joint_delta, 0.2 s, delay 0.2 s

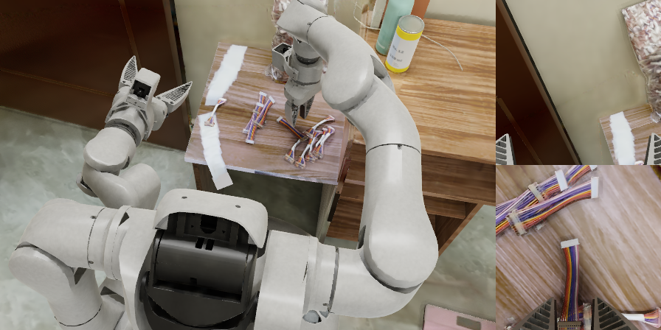R joints 26 4 -131 -39 83 -63 41, 591 -70 66, 1 1 -100, 80 -61 0, 32. L joints 86 -3 22 -167 93 72 -70, 467 232 313, 93 1 -37, -11 -95 -30, 119. Camera -240 -88 1174, 51 9 -85, 18 -98 0

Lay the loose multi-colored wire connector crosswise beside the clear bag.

R497500505500495497500501
